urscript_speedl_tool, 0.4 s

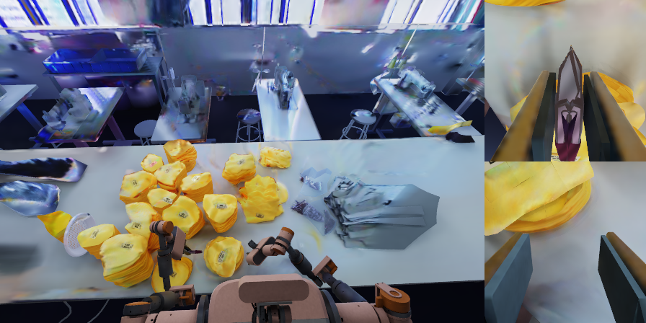R 51 1118 398, -33 90 30, 68 0 73, 35. L -289 1216 430, 37 93 -5, -1 6 100, 13. Camera 1349, 0 74 67, 100 0 0

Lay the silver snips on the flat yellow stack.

speedl(in_tool([0.000, 0.000, 0.000, 0.00, 0.00, 0.00]), a=5) # right
rq_move(142) # right
speedl(in_tool([0.158, -0.096, -0.024, -0.05, 0.11, -0.43]), a=5) # left
rq_move(255) # left
